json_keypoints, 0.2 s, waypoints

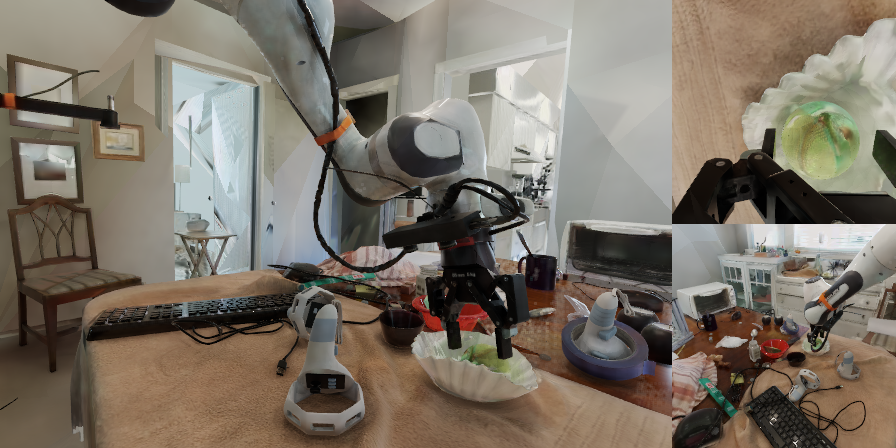R 616 -193 64, -7 -25 -97, 17 95 -25, 73. Camera 172 -384 267, 67 74 -9, 74 -67 3
{"arm": {"points": [624.5, -163.1, 180.3, 607.9, -237.0, 76.1, 624.0, -148.1, 52.4]}}

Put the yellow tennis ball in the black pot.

{"arm": {"points": [632.0, -169.1, 162.4, 617.9, -244.0, 58.3, 633.9, -154.2, 34.3]}}
